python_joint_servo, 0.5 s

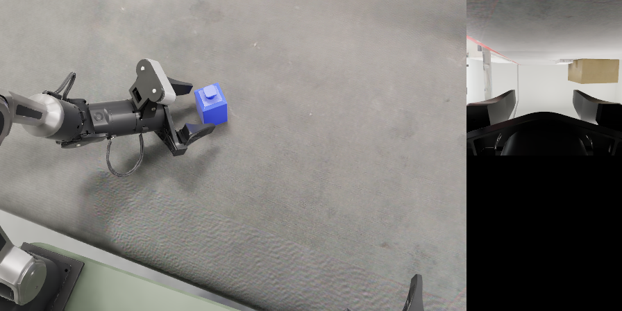R joints 5 0 1 8 18 -8, 177 -276 151, 97 13 -22, -13 99 0, 86. L joints 0 109 -32 55 -48 -21, 364 168 53, 63 -61 -48, 68 73 -3, 86. Camera 8 -33 793, 37 13 -92, 34 -94 0
right.servo_j([0.089, 0.004, 0.022, 0.140, 0.322, -0.143])
right.gripper.move(0.086)
left.servo_j([0.003, 1.901, -0.555, 0.968, -0.836, -0.370])
left.gripper.move(0.086)

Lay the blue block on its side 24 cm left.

left.servo_j([-0.055, 1.990, -0.610, 0.851, -0.902, -0.266])
